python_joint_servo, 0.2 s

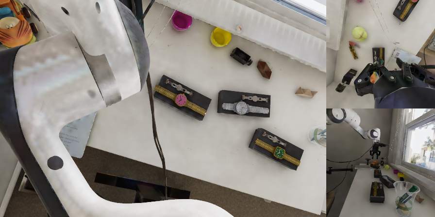R joints 28 14 7 -93 -3 108 -70, 532 352 128, 1 -1 -100, -96 -28 -1, 61. Camera 388 282 709, 11 -19 -98, 19 -96 21
arm.servo_j([0.481, 0.248, 0.127, -1.630, -0.056, 1.889, -1.219])
arm.gripper.move(0.061)

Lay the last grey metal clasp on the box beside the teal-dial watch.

arm.servo_j([0.472, 0.103, 0.131, -1.794, -0.031, 1.900, -1.237])
arm.gripper.move(0.060)
